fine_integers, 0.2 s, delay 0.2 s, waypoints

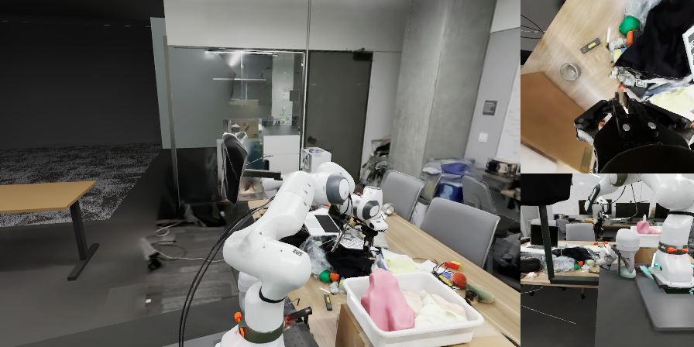R 635 384 261, 1 -1 -100, 72 69 0, 13. Camera -202 -659 1029, 26 92 -28, 96 -27 0
63521,38381,26133,12337,28740,-81,1345

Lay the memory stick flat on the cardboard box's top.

69028,28498,35133,8293,30367,-92,0
